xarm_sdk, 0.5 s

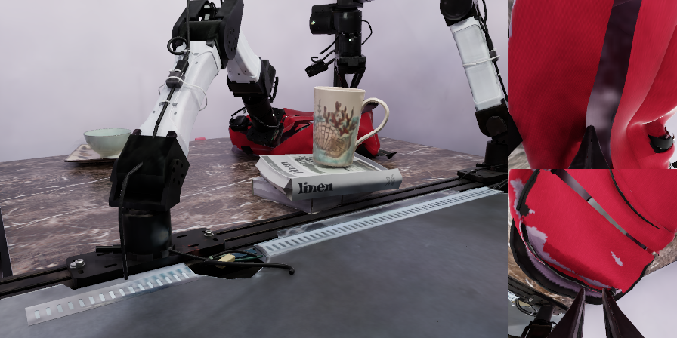R 341 -258 172, 5 -10 -99, 83 -55 10, 25. L 416 -74 36, 41 -56 -72, 29 -67 69, 0. Camera -552 563 269, 83 -49 -25, -51 -86 -1
right.set_servo_cartesian([340.7, -258.0, 172.1, 174.4, 3.2, 56.4])
right.set_gripper_position(228)
left.set_servo_cartesian([416.0, -74.1, 36.3, 136.3, -6.2, 29.5])
left.set_gripper_position(0)

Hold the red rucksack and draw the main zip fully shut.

right.set_servo_cartesian([336.7, -243.0, 180.5, 173.3, 3.4, 55.2])
right.set_gripper_position(235)
left.set_servo_cartesian([417.9, -45.1, 21.1, 141.0, -6.1, 30.4])
